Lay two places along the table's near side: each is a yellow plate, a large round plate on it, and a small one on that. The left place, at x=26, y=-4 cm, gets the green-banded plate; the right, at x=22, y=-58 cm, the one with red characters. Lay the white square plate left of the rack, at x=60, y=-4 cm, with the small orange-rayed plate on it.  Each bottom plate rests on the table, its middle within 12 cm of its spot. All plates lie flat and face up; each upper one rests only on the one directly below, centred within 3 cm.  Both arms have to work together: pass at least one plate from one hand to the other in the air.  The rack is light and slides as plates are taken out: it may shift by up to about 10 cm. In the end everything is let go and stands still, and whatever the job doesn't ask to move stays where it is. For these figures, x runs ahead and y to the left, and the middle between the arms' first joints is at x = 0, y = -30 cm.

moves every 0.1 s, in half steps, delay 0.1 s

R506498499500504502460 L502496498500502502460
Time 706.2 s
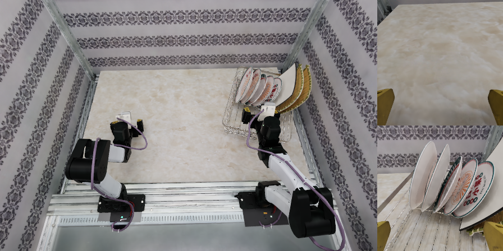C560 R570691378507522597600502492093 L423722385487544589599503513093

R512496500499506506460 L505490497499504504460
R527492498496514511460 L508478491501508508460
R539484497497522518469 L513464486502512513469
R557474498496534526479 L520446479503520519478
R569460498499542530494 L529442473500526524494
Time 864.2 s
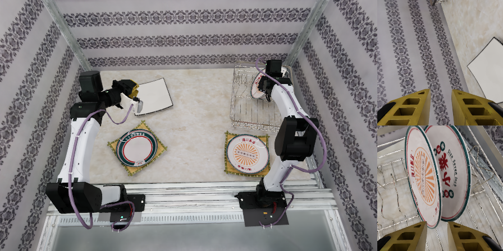C560 R590696415530575560586506449019 L448658380555544571476590463018

R513498529510500500500
R513492529512500500500
R513494531510500500500
R513498529508500499500
R512498526508500499500
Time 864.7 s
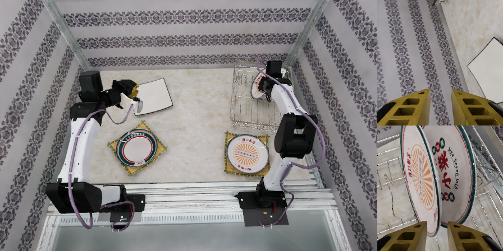C560 R592699417529575559586506450019 L448658380555544571476590463018

R512494524511502498500
R510490522511502498500
R510492522509502497500
R511494518508502499500
R509492518508502499500
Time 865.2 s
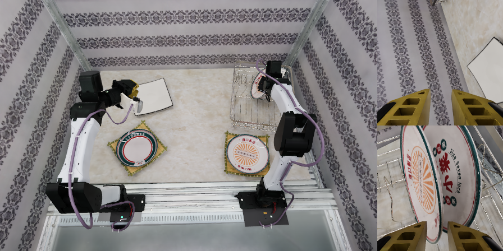C560 R592700418529575560586507450019 L448658380555544571476590463018

R509488516508502499500
R509488516508502499500
R509488516508502499500
R508490514506502499500
R507492509504500499481
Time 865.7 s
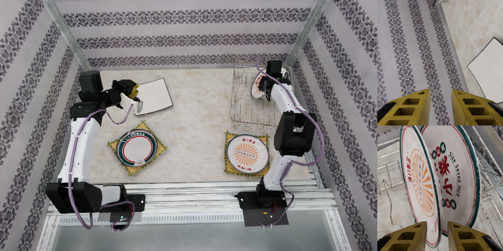C560 R593700420530574561586507449019 L448658380555544571476590463018

R503496505502500498481
R502498500502500498495
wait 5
R502484502
R503470505504500499497
R505448505506500499497
R507426507508500499497
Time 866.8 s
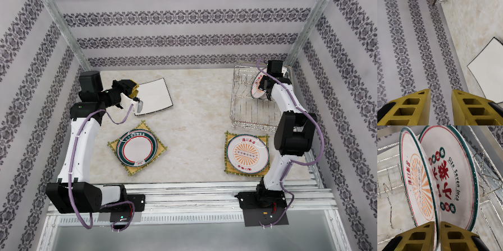C560 R594699420530573562586507449003 L448658380555544571476590463018

R509398506508502499497
R508384503508500501498
R505380497
R502386490
R494404487495496505497
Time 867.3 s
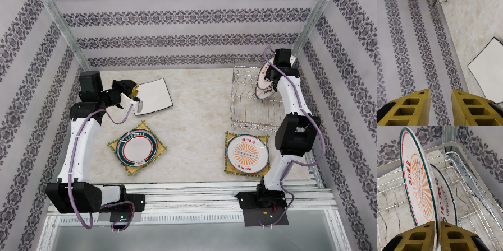C560 R598681422533568565585508448004 L448658380555544571476590463018

R491426484491496505497
R479458478486496508497
R472480475484496509497
R446482474487496518497
R425474475490498523497
